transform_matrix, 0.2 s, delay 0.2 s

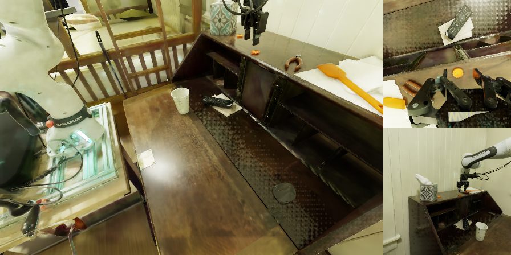R 721 -142 310, 10 -3 -99, 25 97 -1, 63. Camera 238 -633 526, 25 65 -72, 89 -45 -8
matrix: -0.963 0.250 0.102 0.721 0.248 0.968 -0.032 -0.142 -0.107 -0.005 -0.994 0.310; gripper: 0.063

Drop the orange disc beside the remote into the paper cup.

matrix: -0.977 0.192 0.094 0.742 0.191 0.981 -0.017 -0.142 -0.096 0.001 -0.995 0.317; gripper: 0.062
